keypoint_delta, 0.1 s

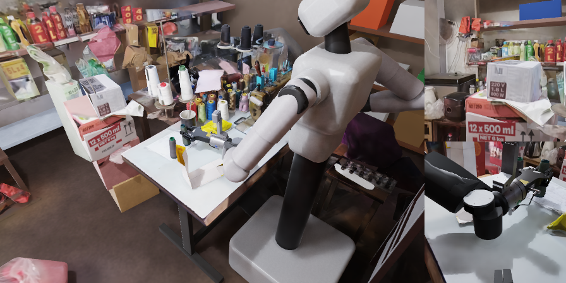R 277 732 1004, -94 24 -26, -26 0 96, 0. L -133 768 1029, -91 -5 40, 40 0 92, 29. Camera 861, 0 63 78, 100 1 0

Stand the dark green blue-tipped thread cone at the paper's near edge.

R500500500 L500506496507505520488504471
